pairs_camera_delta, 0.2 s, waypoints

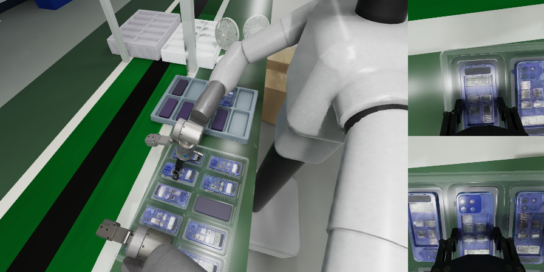R -99 136 738, -21 58 79, 31 -72 62, 55. L -180 347 589, -29 48 83, 30 -77 56, 55. Camera 714, 0 -58 -81

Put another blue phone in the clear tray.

R: position x=+0 y=+5 z=+8 rotation rx=+0.0 ry=+0.1 rz=+0.0 grip=-40 | L: position x=+0 y=+5 z=+7 rotation rx=-0.1 ry=+0.1 rz=-0.1 grip=-40
